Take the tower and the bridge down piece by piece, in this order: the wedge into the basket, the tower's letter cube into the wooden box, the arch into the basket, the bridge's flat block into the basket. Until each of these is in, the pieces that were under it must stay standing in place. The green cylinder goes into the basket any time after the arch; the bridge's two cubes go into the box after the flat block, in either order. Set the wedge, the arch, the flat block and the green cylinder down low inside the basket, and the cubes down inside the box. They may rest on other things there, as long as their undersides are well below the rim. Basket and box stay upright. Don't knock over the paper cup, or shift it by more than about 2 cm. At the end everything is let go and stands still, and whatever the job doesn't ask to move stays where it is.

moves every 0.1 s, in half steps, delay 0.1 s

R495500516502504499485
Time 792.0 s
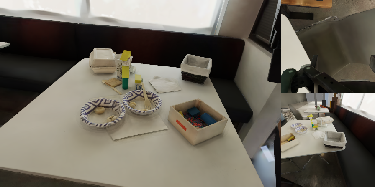C532 R535518282501594467449472419088e648423283

R489500531502508499485
R470500579506522500489
R454500621508532500500
R439498661512544498500
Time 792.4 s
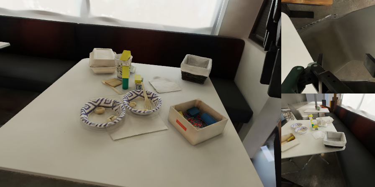C532 R534518285500595468447473420073e647423283

R430498683511550496500
R422498694513552494500
R419500697512554492500
R417502696512554490500
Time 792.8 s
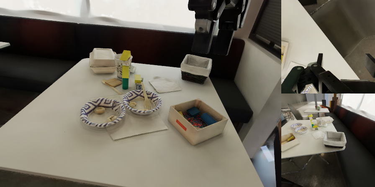C532 R525518312491597476428477434073e637420284

R417502696511554488500
R415502696511554488500
R413502699511554488500
R414504701511554488500
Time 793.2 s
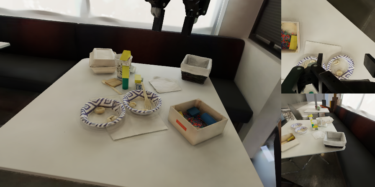C532 R515518340489598484413483455073e621418293

R414504701509554489500
R415514703508554487500
R413524703508554487500
R415552703508556485500
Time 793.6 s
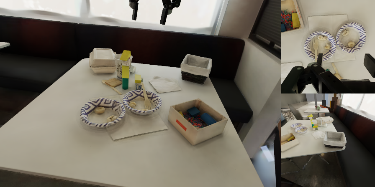C532 R504518369490599492403488478073e605420306

R415576703505556484500
R412602701506554486500
R409618705507552489500
R422616671507542489500
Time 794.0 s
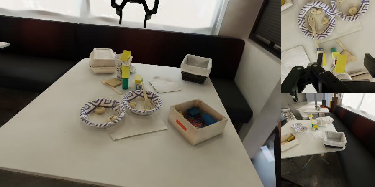C532 R495526393492600498400492502073e589429320

R435606640506534492500
R461580583501522489500
R485554540496514489500
R498524515497508490500
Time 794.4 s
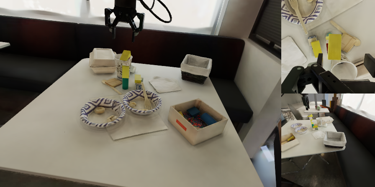C532 R485545415496600501402496520073e574446334

R504502505498504492500
R506492505500504494500
R508490504500504494500
R508494504500504494500
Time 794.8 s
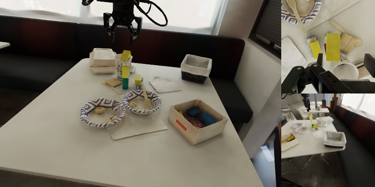C532 R485547416497600501402497521073e571450336

R509496501498504494500
R507498502
R503500503
R501502504
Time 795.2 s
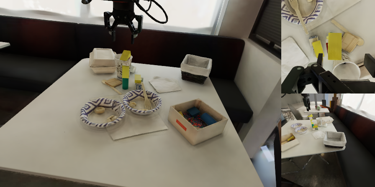C532 R486546416499600500403499522073e571450336

R499504503
hold
hold
hold
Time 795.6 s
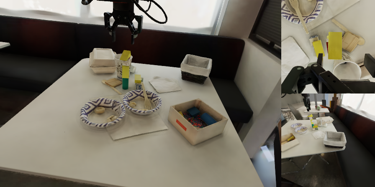C532 R486547416500600500403500523073e571451337

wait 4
R507508502
R514516506
R522540510
R525564513500502500500
R519566509
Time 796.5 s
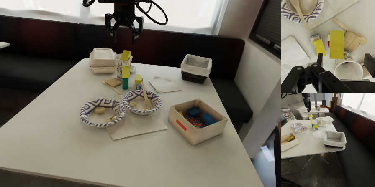C532 R486548417500600500403500523073e571451337

R511560507
R503538503
R498518501502498506500
R498504501502498506500
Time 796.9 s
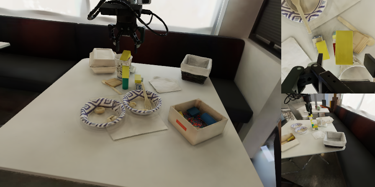C532 R489557418502600499403502525073e570454339

R498500501502498506500
R500500500502498506500
R500500500502498506500
R501500497501498504460
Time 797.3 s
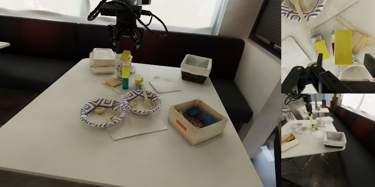C532 R489557419501600500403501525073e570454339

R505498494499498503460
R505496494499498503460
R503494495499498503460
R500494494499500503460
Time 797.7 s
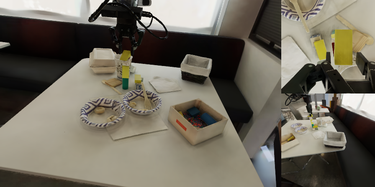C532 R489558419501600501403500524044e570453338

R498496494499500503462
R496480495498500501471
R497462497498500501471
R513440507498494501471
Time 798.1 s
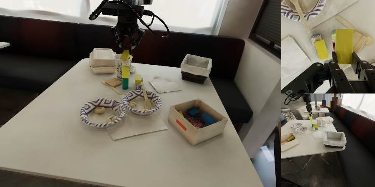C532 R489556418500600501403499524029e571452338

R531422511497486499490
R575438531497468497490
R614460548497452497490
R653484565497436497490
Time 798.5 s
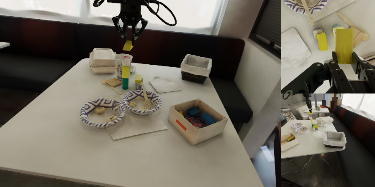C532 R493547422498600502401498514029e575448337

R677500577497426497490
R684504581499420496490
R681502582501418497490
R676500581502416499490
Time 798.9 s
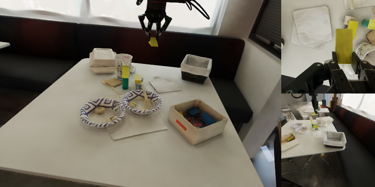C532 R519546434499600499402498478029e585442340

R670498581504414499490
R671498583504414499490
R670498587503414497490
R667508590505416496490
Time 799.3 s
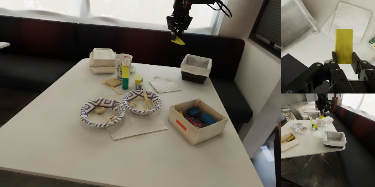C532 R547546446498600498420497439029e596440344

R662518596505418496490
R631562589508430498490
R600606586510442497490
R554656565507462496490
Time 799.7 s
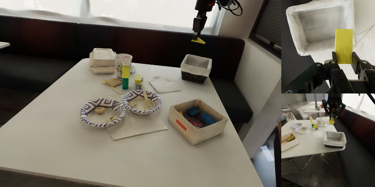C532 R572548456497600500449498414029e604441349

R521688546505478494490
R499686532503488495490
R491672526503494495490
R494636527505496494490
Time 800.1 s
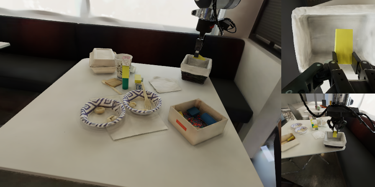C532 R577572460497600500459499409029e604450357

R497608530505496496490
R500576525501498496490
R502556518498498494490
R500536519498498494490
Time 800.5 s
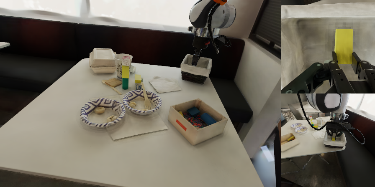C532 R577588459497600500460499408029e603458362

R499522523
R500514525
R498512526
R499512523
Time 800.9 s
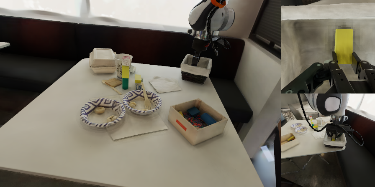C532 R577590458497600499460498408029e603460363

R499514523
R498512521
R498506520
R497498516
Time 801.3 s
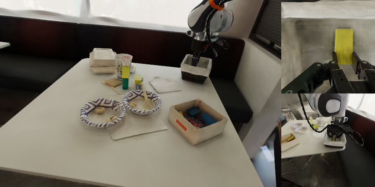C532 R577592460499600499461499408029e602462364

R499492511
R502490506
R503492501
R503496497
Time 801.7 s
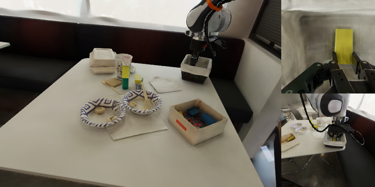C532 R577592462499600500461499408029e602463365

R503498495
R503500495
R502500493
R502500493
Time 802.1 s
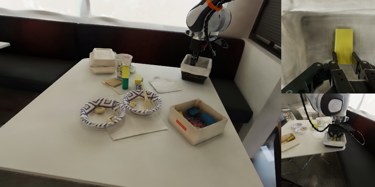C532 R577592462500600500461499408029e602463365

R502500493
R503498495
R501498496
R501498496
R499496498
R499496498
R500494500
R500496500
R500496500
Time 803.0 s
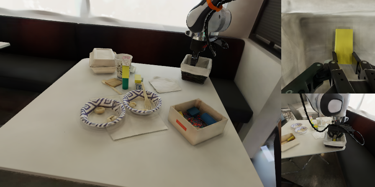C532 R577592461500600499461499408029e602463365

hold
hold
hold
hold
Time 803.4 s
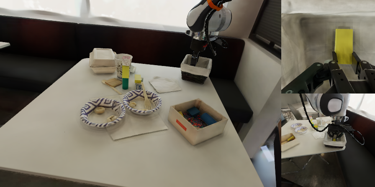C532 R577592461500600499461499408029e602463364

hold
R500500500500500500514
R499500503500500500508
R501486496498500501508
R503470489496500499500
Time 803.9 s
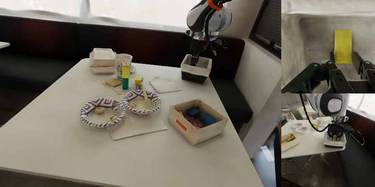C532 R577592461500600499461499408037e602462364

R503418489
R504372486494500500500
R489322478496498499537
R474292470496496499537
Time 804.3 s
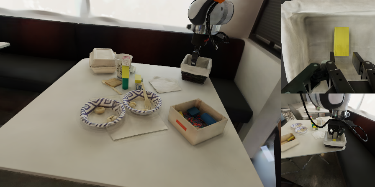C532 R577582462500600499461499408039e602457361

R430310451498492501533
R392340435500490500524
R356404415500486500514
R335456401497484499500
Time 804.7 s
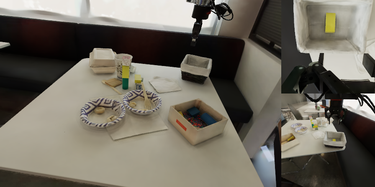C532 R570555459499600500463500407070e602445352

R329494394497484497500
R332508398497484497500
R335510403497484497500
R336504411499484498500
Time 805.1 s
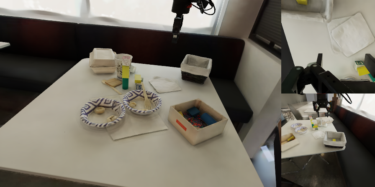C532 R543549444499600500472500404074e595441345

R335500415499484498500
R334500418499484498500
R332502425499484498500
R331504429497484499500
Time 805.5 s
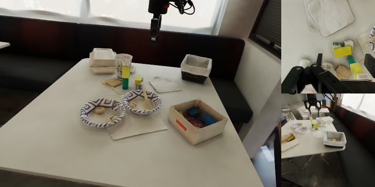C532 R515549426499600500482500402074e587441340

R352520450498488501500
R373532470500490500500
R422550491
R458562505497498497500
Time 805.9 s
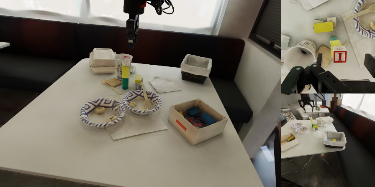C532 R494550414499600501490501401074e579444338

R480552517
R488534523
R486518523
R486508521
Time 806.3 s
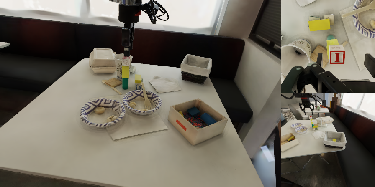C532 R492556413500600499490499400074e576448340

R487504519
R488506516
R490508516
R493508511
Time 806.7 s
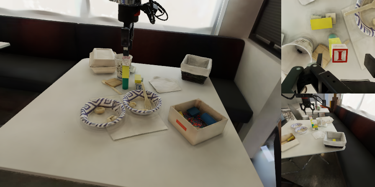C532 R491556415500600500490500400074e576449340

R495504506
hold
R499496496
R500494494
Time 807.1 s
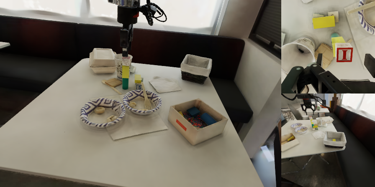C532 R490557416500600500490500401074e575452342

R501496496
R503498497
R503498497
R504498499
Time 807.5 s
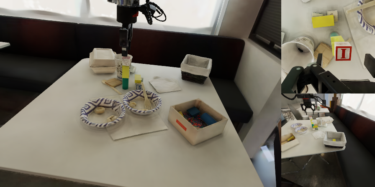C532 R489557416500600499490499401074e575452342

R503498497
R503498497
R503498497
R501512497
R497526499503498501500
R499536496500498500500
R497544497
R494536500
R492526502
